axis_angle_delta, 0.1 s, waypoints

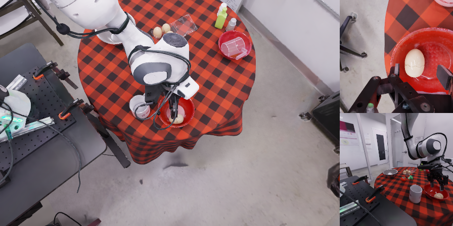R 480 -360 93, -19 -25 -95, 57 76 -31, 64. Camera 302 -533 882, 20 21 -96, 77 -63 2

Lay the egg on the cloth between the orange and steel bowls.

position: 1.0 -0.7 -1.3; rotation: 0.25 -0.11 0.96 0.7; gripper: 6.4
